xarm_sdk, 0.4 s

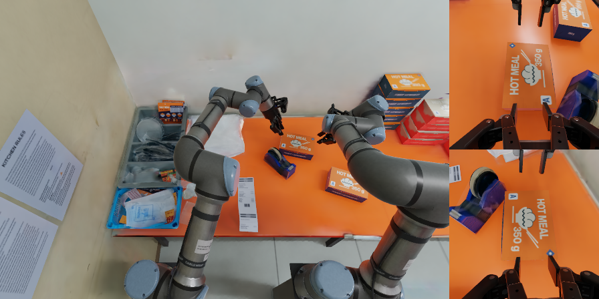R 630 -428 123, 12 45 -88, 97 -25 0, 43. L 684 -245 120, -23 -51 -83, -96 25 12, 42. Camera -85 11 1090, 56 3 -83, 1 -100 -3
right.set_servo_cartesian([629.8, -427.9, 123.4, 179.9, -27.9, 75.4])
right.set_gripper_position(419)
left.set_servo_cartesian([683.8, -245.2, 119.6, 171.9, -33.1, -100.1])
left.set_gripper_position(408)

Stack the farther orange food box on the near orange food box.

right.set_servo_cartesian([626.3, -437.5, 59.5, 180.1, -27.9, 74.4])
right.set_gripper_position(409)
left.set_servo_cartesian([686.5, -239.5, 55.7, 171.7, -32.7, -100.9])
left.set_gripper_position(409)
